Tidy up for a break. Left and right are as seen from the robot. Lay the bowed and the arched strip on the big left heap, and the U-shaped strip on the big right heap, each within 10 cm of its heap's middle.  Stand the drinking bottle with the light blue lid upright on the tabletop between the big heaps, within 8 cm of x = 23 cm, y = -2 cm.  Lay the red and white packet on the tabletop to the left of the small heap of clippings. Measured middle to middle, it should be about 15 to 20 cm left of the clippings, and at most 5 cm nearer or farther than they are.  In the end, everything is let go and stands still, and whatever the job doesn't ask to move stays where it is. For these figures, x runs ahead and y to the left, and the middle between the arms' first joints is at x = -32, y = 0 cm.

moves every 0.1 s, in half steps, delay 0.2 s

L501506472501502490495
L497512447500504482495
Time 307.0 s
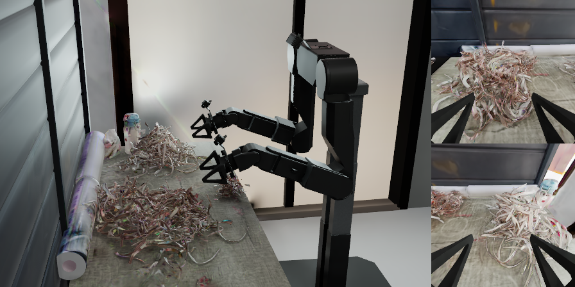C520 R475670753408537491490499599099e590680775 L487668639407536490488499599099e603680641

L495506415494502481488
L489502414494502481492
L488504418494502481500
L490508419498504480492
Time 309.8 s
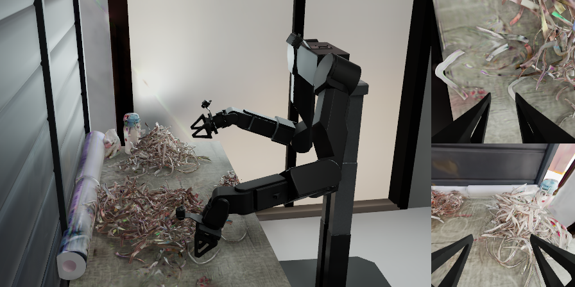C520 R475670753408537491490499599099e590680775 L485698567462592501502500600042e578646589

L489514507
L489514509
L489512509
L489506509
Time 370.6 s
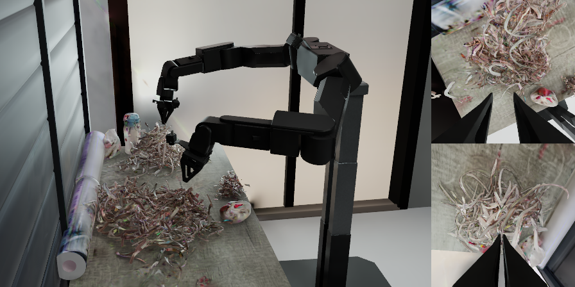C520 R444667771488597481414480453004e510592806 L477657605465593512530499596035e568606574

R495500506e495488491
R495494506504500500522
R494490503504500502522
R494490503504500502517
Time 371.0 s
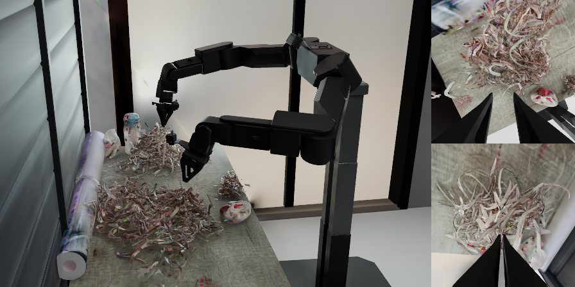C520 R443670771489597480414480453006e509591804 L477657605465593512530499596035e568606574

R494490499
R494490499
R494494499
hold
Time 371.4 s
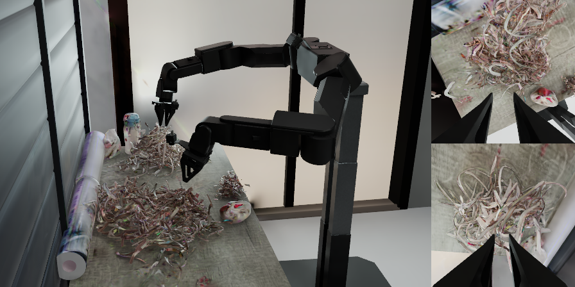C520 R443669771488597481414480453024e509591804 L477657605465593512530499596035e568606574

hold
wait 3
R497470508
R493440513
R488428521494506503505
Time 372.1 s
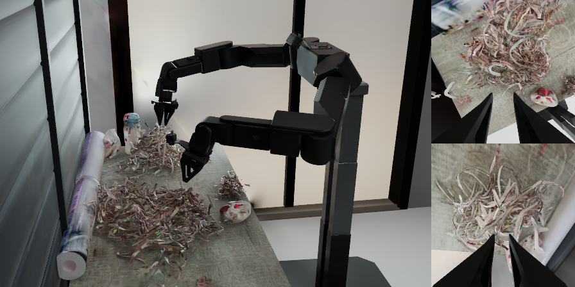C520 R443668771488598482414481453024e509590804 L477657605465593512530499596035e568606574

R491440529489514505505
R503472530483526504509
R503488528479534506507
R506500517475532506510
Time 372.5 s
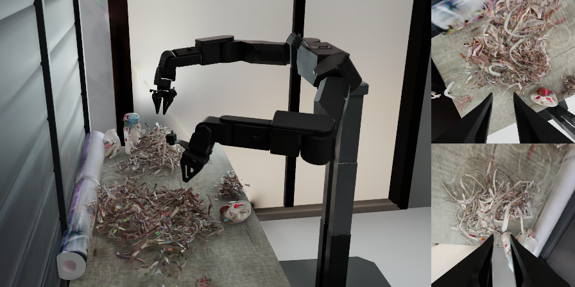C520 R440656774485597479412477459029e511585807 L477657605465593512530499596035e568606574

R509504515477532506508e537530548
R508498517477532506511e540522546
R509496527481530506508
R510502521477530506511
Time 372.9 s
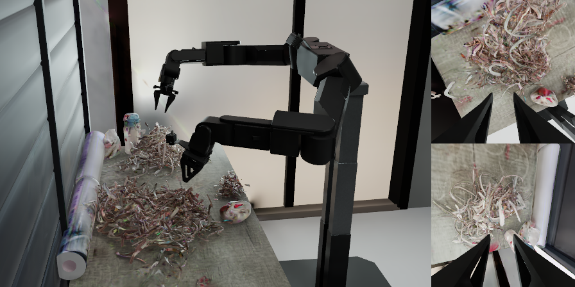C520 R440654777474591469406468486041e518591816 L477657605465593512530499596035e568606574

R512506519481530504507
R510500517481530506510
R511496515479528506507
R512500517479528506511
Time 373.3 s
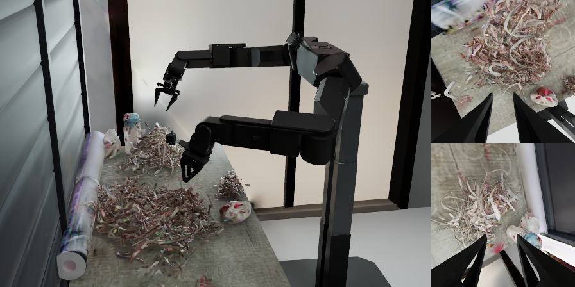C520 R440653781461585465408463513053e525595824 L477657605465593512530499596035e568606574

R510504519481528506508
R513504513479528506511
R509502515479528506508
R511502513479528504511
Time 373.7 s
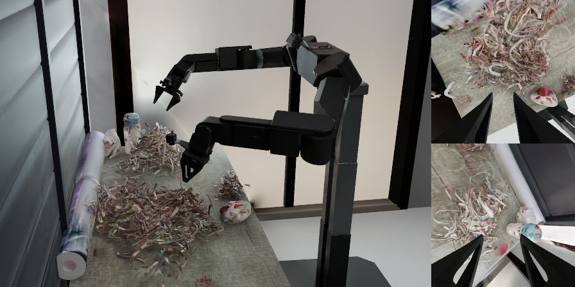C520 R439652784448577463416462539065e532599830 L477657605465593512530499596035e568606574

R507502515479530506507
R507504515481528506509
R506508517481528504506
R500506518479528506507
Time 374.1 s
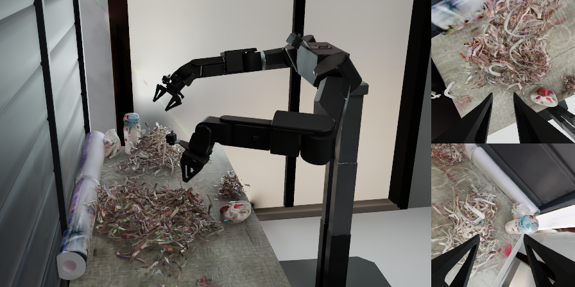C520 R438652788436569466430466563077e538603833 L477657605465593512530499596035e568606574

R498508520479528506505e523530508
R496512524481528506507e520532504
R492512519477530506505
R488514517479530506506
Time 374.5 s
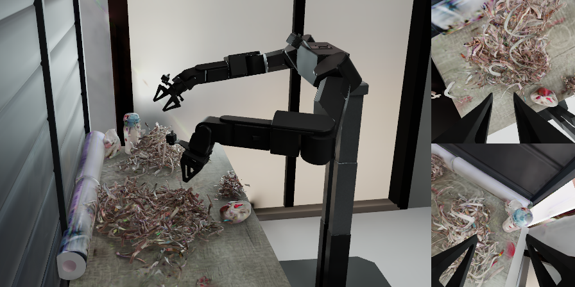C520 R436653793426561473448472581085e542607835 L477657605465593512530499596035e568606574

R485516511479528508500
R485520505477526506506
R487522509479524504505
R491514507486516503500
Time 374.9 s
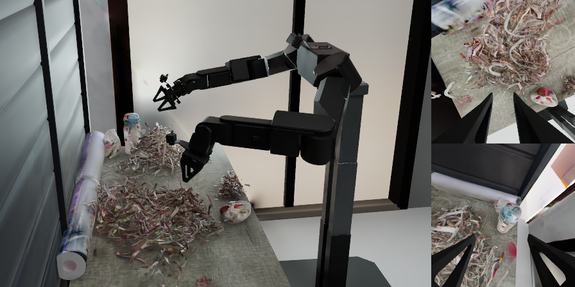C520 R433655799417554484470482594091e543612834 L477657605465593512530499596035e568606574

R495514514490516503505
R492512517488518503500
R495516510488514501500
R493514509490514501500
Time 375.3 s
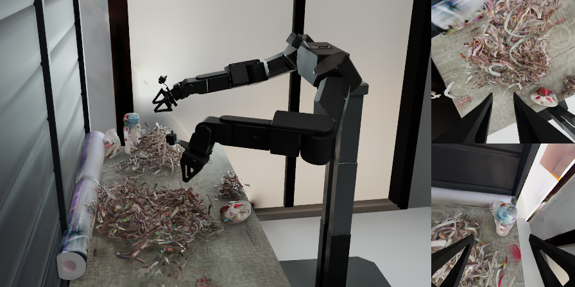C520 R430657801414549490483490598096e542616832 L477657605465593512530499596035e568606574

R499510506494508499500
R497510508494508501500
R497510512490512503500
R497516510490512501500
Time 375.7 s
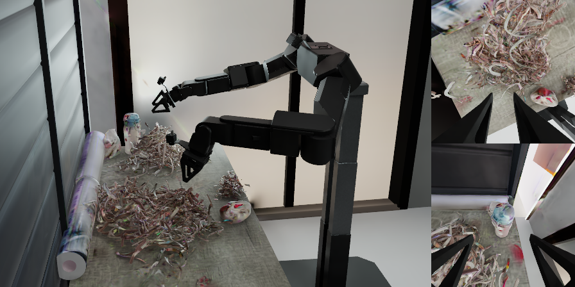C520 R428658803412548494491495599098e541619831 L477657605465593512530499596035e568606574

R500514504494506499500
R502508502
R504506504
R504504504
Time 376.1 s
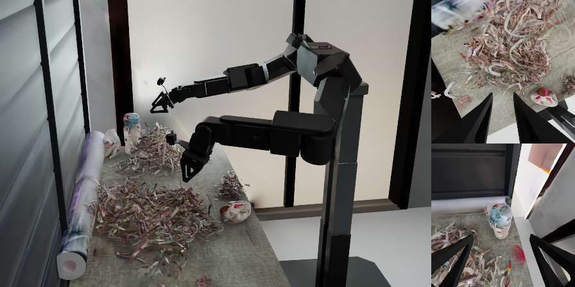C520 R427659804411546497496499600098e541621830 L477657605465593512530499596035e568606574

R504506504
R504506504
R504506504
R502502502
hold
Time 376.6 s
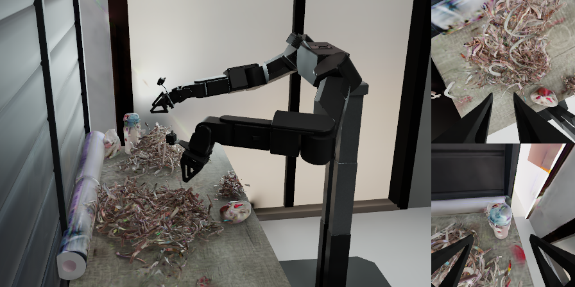C520 R428660804411546497497500600098e541621830 L477657605465593512530499596035e568606574

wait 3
R476514498
R452528493
R433534491
R433528491500500498500
